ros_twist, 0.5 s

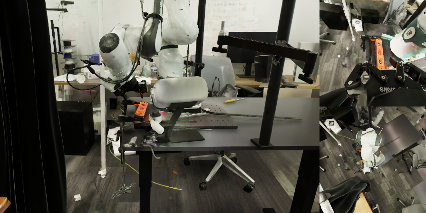R 165 76 125, -16 -68 -71, -99 8 14, 65. Camera 75 1127 435, -2 -95 -32, -100 2 0

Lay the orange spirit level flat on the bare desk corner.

twist: {linear: {x: -0.036, y: -0.044, z: -0.101}, angular: {x: -0.01, y: 0.06, z: 0.01}}
gripper: {position: 0.065}
